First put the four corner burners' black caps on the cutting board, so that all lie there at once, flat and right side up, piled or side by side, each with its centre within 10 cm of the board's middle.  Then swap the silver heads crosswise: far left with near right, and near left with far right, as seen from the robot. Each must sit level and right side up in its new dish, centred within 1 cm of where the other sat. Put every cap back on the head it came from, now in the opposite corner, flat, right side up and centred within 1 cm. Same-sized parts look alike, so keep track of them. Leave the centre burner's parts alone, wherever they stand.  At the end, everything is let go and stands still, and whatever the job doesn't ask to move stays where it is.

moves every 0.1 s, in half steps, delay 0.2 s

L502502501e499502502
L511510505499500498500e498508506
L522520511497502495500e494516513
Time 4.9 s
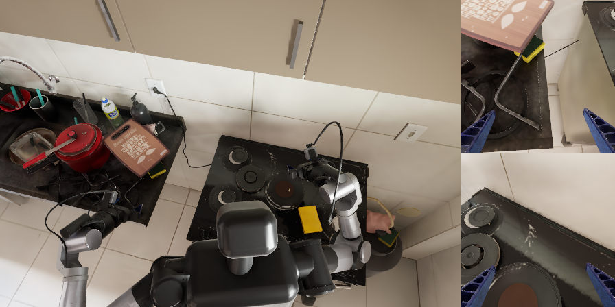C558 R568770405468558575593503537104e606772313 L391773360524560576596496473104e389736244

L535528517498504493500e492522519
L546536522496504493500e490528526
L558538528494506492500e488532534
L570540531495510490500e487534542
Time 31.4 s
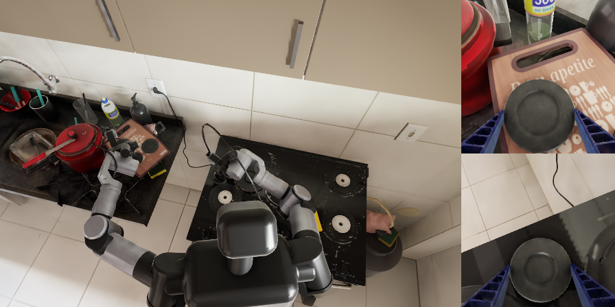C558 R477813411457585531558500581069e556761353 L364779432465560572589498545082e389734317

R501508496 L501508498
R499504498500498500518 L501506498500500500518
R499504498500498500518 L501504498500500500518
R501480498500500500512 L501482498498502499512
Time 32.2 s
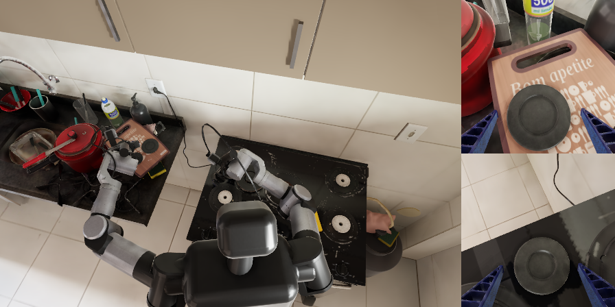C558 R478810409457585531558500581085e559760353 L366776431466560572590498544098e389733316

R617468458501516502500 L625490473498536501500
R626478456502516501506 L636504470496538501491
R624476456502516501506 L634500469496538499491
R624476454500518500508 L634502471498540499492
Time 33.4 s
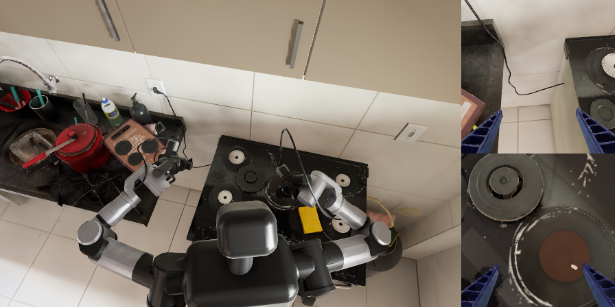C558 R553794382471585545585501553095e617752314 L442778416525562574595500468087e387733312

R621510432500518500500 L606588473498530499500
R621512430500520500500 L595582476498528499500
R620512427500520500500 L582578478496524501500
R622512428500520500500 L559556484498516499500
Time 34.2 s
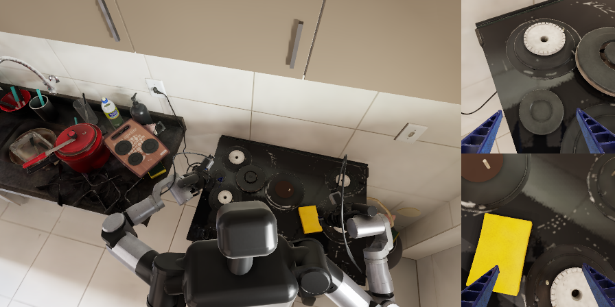C558 R603798354483585551595500532095e611757261 L476803409548563561578500438087e396750321

R553506470500510500500 L501502496
R525502487 L503502497
R508500494 L503502497
L501502496
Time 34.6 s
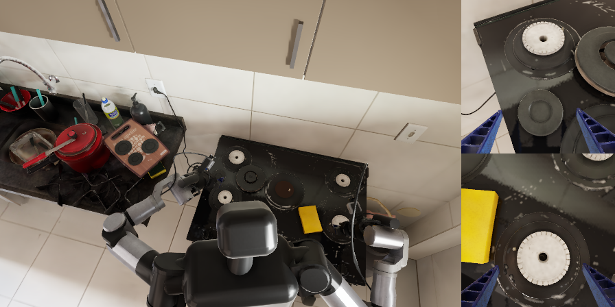C558 R616800346487585551597500524095e607758254 L477804409548563561578500438087e396750322

L501502496
hold
hold
hold
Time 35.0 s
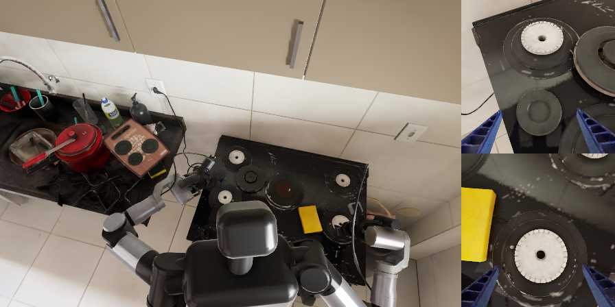C558 R617800345488585551597500524095e606757254 L477804408549563561578500437087e397750322

L503518505
L505534510
L503546509
L502548509
L501540504
L499532502
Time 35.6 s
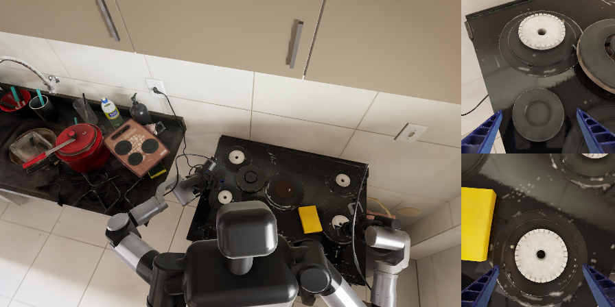C558 R617799345487585551597500524095e606757254 L478811410549563560578499437087e399754322

L499516504
L498506501
L498504501
L498504499
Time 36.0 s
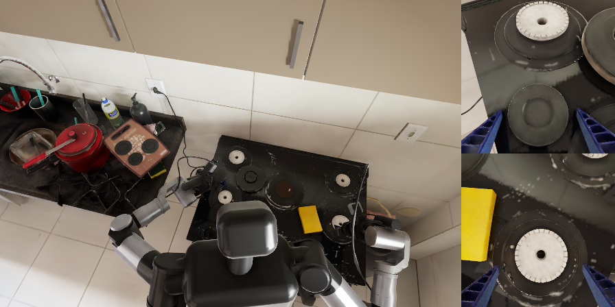C558 R617799345487585551597500524095e606757254 L478815410549563561578499437087e400756322

L498504499500500500469
L498504499500500500469
L498504499499500502482
L498504499499500502488
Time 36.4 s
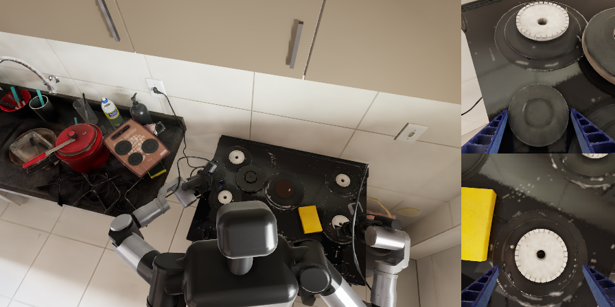C558 R617799345487585551597500524095e606757254 L478815410549562561578500437072e400756322

L498482499500500500488
L498460499500500500488
L484422510502496501490
L471396519502492499490
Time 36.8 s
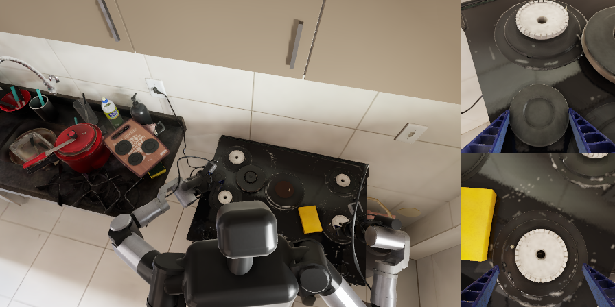C558 R617799345487585551597500524095e606757254 L478815410548564560578499438070e399755322

L443392529504482499490
L425400536504476499490
L416402537504476499490
L413402539504474499490
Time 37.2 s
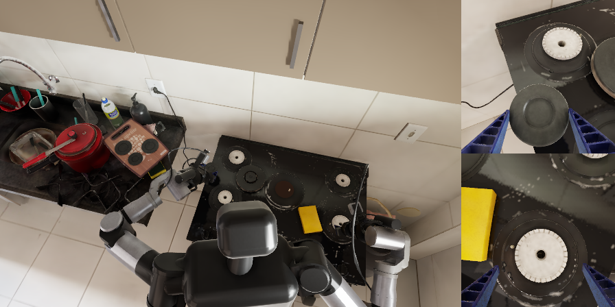C558 R617799345487585551597500524095e606757254 L471799412543564563583499444070e395747322

L408412543502472499490
L401420546502470499490
L392434547504468501490
L390444547504468499490
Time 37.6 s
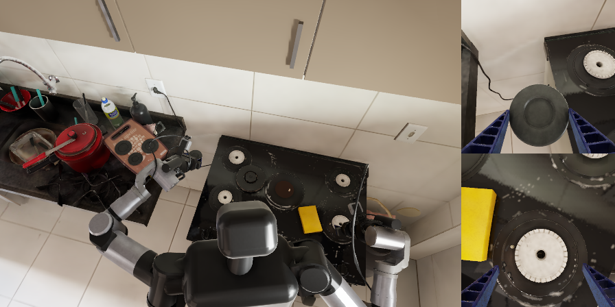C558 R617799345487585551597500524095e606757254 L449780421528564572593499464070e391736319

L383460549504466499490
L379468549504464499490
L379480549504464499490
L383486551504464499490
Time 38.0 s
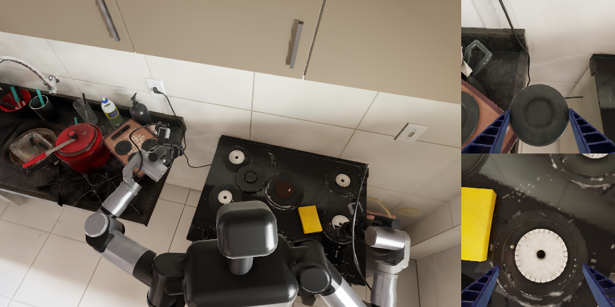C558 R617799345487585551597500524095e606757254 L425772430510563577599500488070e390732319

L383494549504464499490
L381498548504464499490
L393498545503468497490
L404496542505472497490
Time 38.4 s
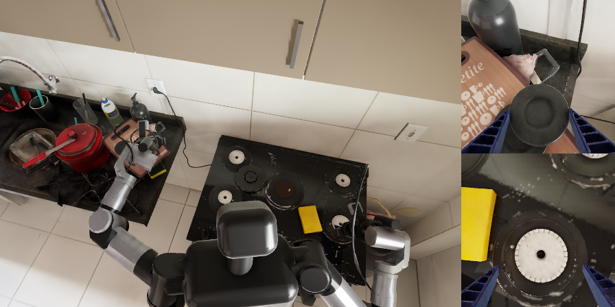C558 R617799345487585551597500524095e606757254 L400772440489561578599500515070e394732323

L430494531504478499490
L453494519502486501490
L481490513502494501490
L494490507
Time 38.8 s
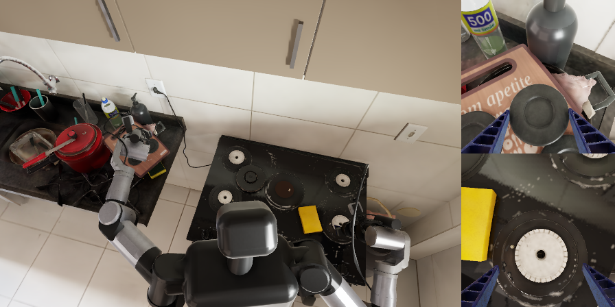C558 R617799345487585551597500524095e606757254 L382773447475561575595499533070e399733330

L503492505
L503492505
L503490505
L503490505
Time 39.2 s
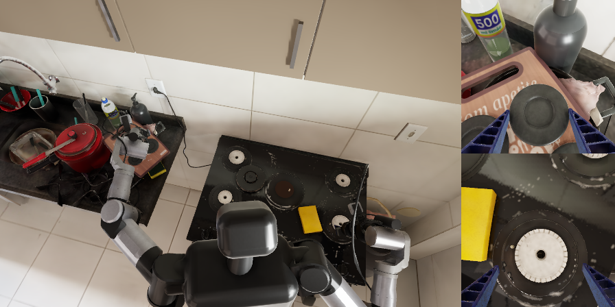C558 R617799345487585551597500524095e606757254 L380773447473561575594499535070e401733331

L501494502
L501496502
L501496502
hold
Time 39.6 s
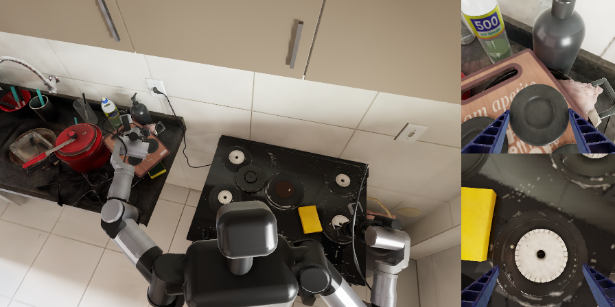C558 R617799345487585551597500524095e606757254 L380772448474561575594499534070e401733331

hold
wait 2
L499514502
L496526505
L495538503
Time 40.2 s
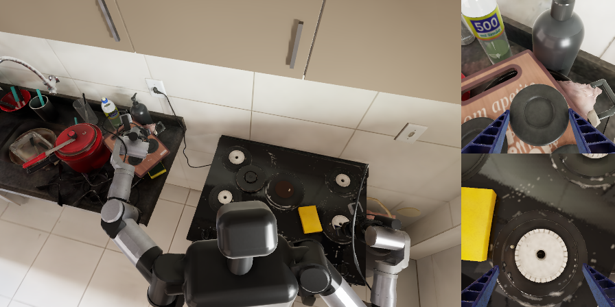C558 R617799345487585551597500524095e606757254 L380772448474560575594498534070e401733331

L496538501
L498532499
L499526498
L497516497
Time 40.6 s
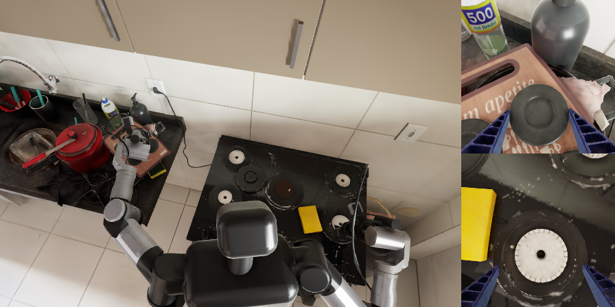C558 R617799345487585551597500524095e606757254 L380777449474560576594498534070e402735332

L499508498
L500504500500500500518
L500504500500500500518
L501480498500500500512
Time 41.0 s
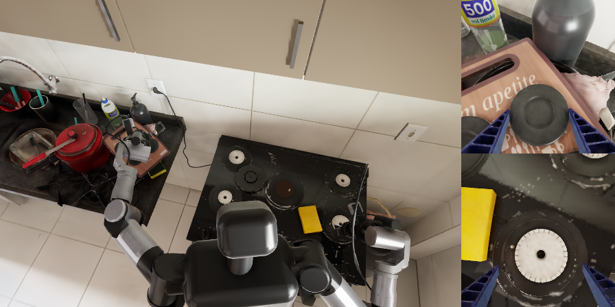C558 R617799345487585551597500524095e606757254 L380780449474560576594498534072e402736332

L501458498
L539440495500510500500
L576442489498518499500
L612464488498526499505
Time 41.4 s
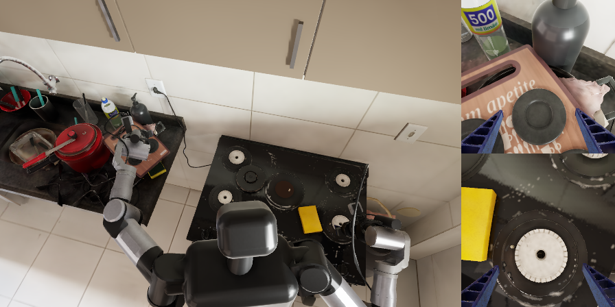C558 R617799345487585551597500524095e606757254 L381775449474560576594499533086e402735332

L630486484498530499505
L640502479498532501509
L638502479498532501507
L635508480498532501500
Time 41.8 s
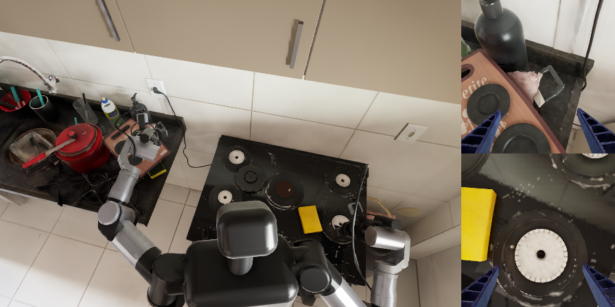C558 R617799345487585551597500524095e606757254 L405769446489561579599499515091e399732329

L635516480496532501500
L638528479496532501500
L635532480498532499500
L633542479498532499500
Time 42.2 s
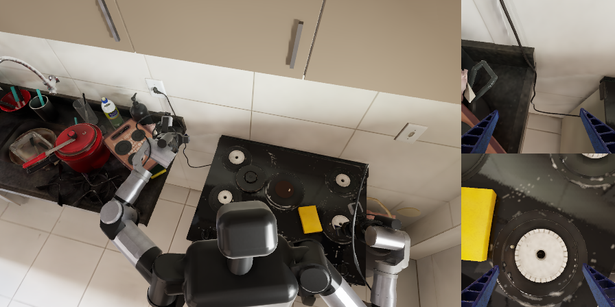C558 R617799345487585551597500524095e606757254 L429770443504562578600500494096e400734330

L627550479498530499500
L625556481499530502500
L623560480499528502500
L621566480498528499500
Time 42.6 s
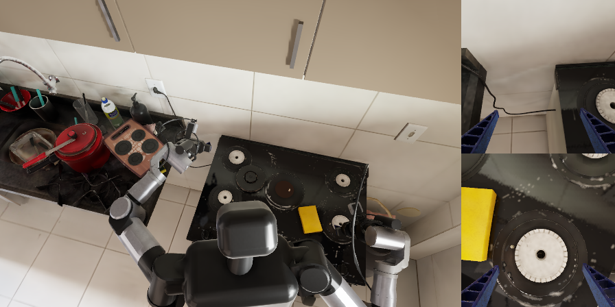C558 R617799345487585551597500524095e606757254 L460779439524563574595500469096e407739335

L616568480498528499500
L603564483498524499500
L596558485500522500500
L567542491500516500500
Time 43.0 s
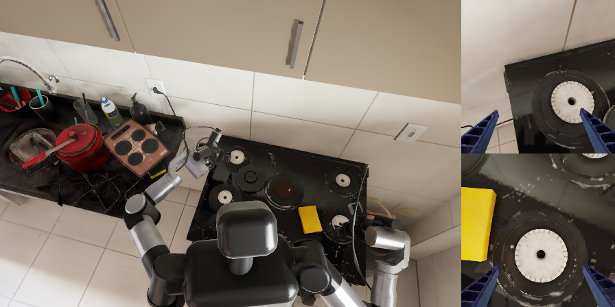C558 R617799345487585551597500524095e606757254 L486791435539563568587500450096e416746339

L546530493498510501500
L520514497
L509504498
hold
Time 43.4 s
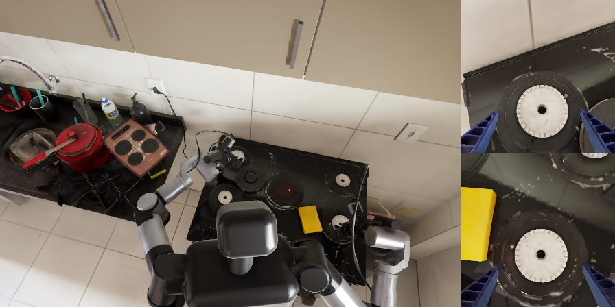C558 R617799345487585551597500524095e606757254 L499799433546563563581500441096e423750341

hold
hold
hold
hold
hold
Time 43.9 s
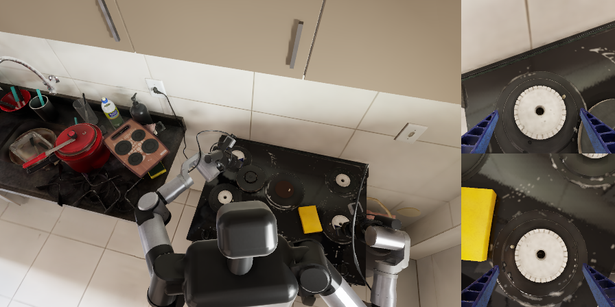C558 R617799345487585551597500524095e606757254 L499799433546563563581500441096e424750342

L503518503
L508534509
L503550509
L501552511
L498544506
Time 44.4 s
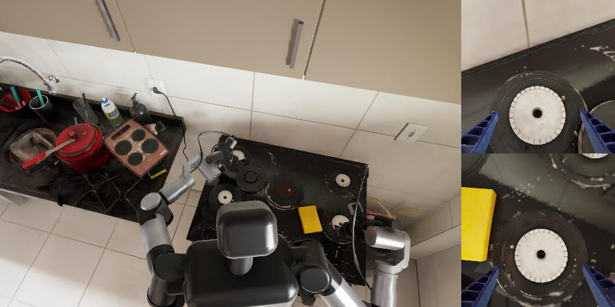C558 R617799345487585551597500524095e606757254 L501804434546563562581500441096e426752342

L498534501
L496518501
L496508499
L498500501502500501471
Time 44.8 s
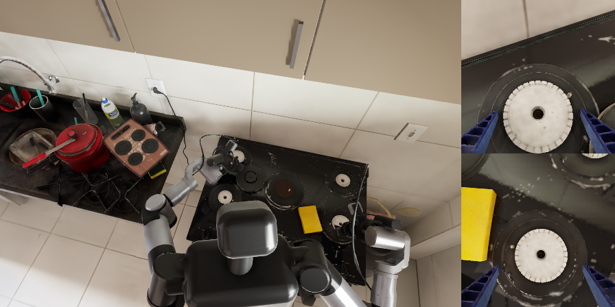C558 R617799345487585551597500524095e606757254 L501811435546563563581500441096e429755341

L498502501502500501471
L498502499500500500483
L498502499500500500487
L498480499500500500487
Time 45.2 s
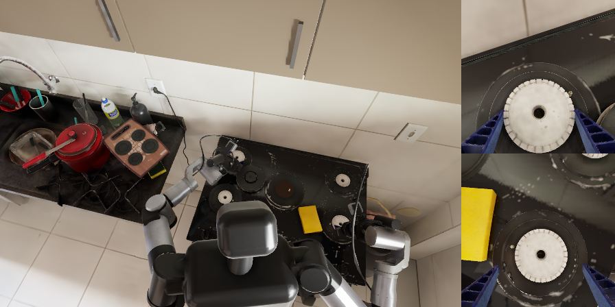C558 R617799345487585551597500524095e606757254 L501812435546563563581500441081e429755341

L498458499500500500487
L482434482
L466426461
L438464434502504501490
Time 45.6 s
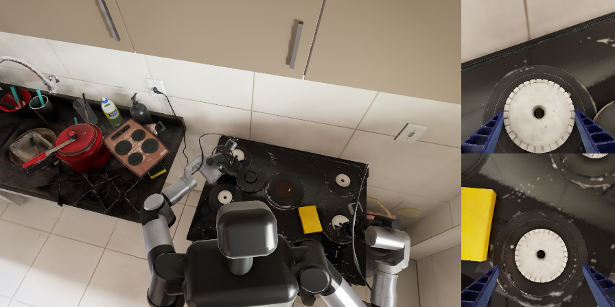C558 R617799345487585551597500524095e606757254 L500807434546563563581500441082e426754340

L428500414502508501490
L424520413
L437510423501506498490
L456506443
